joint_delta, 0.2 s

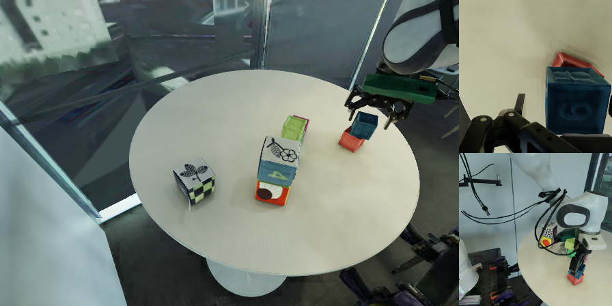R joints -4 17 -14 -127 4 143 43, 524 -179 91, -2 -3 -100, 87 49 -3, 87. Camera 316 435 504, 58 -37 -72, -55 -84 -1

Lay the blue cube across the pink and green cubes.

R493501508501523501488500
